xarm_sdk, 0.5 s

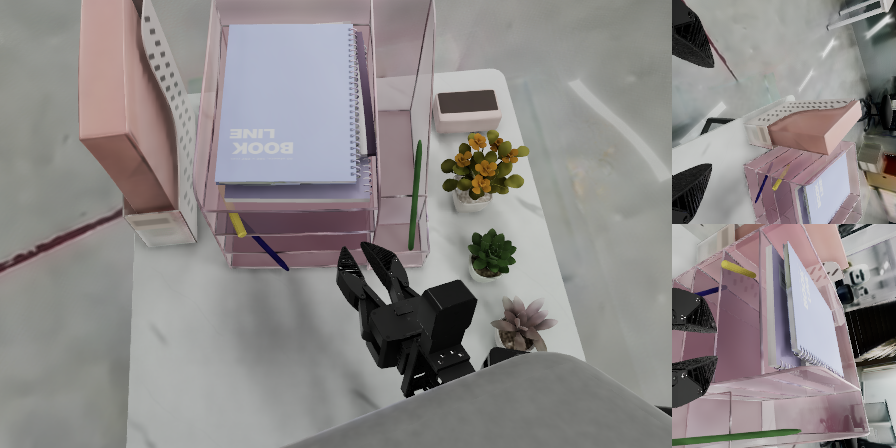R 409 -24 188, 89 28 -35, 22 -95 -21, 23. L 265 448 373, 75 -29 -59, -36 -93 -1, 92. Camera 142 33 885, 41 -4 -91, -11 -99 0
right.set_servo_cartesian([408.9, -23.7, 188.2, -149.5, -66.0, -15.1])
right.set_gripper_position(209)
left.set_servo_cartesian([265.2, 448.2, 373.3, -179.5, -53.7, -21.8])
left.set_gripper_position(850)

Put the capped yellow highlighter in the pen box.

right.set_servo_cartesian([435.3, 100.8, 172.9, -173.6, -77.5, 11.9])
right.set_gripper_position(220)
